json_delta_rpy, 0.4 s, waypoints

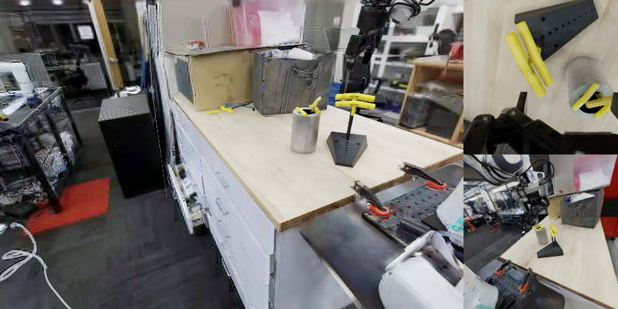R 445 -112 311, 18 -6 -98, -22 97 -10, 88. Camera -114 562 445, 82 -32 -48, -40 -92 -6

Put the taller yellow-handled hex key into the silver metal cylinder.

{"arm": {"position": {"x": 35.2, "y": -59.3, "z": -46.0}, "rotation": {"roll": 3.4, "pitch": 10.6, "yaw": 25.7}}}
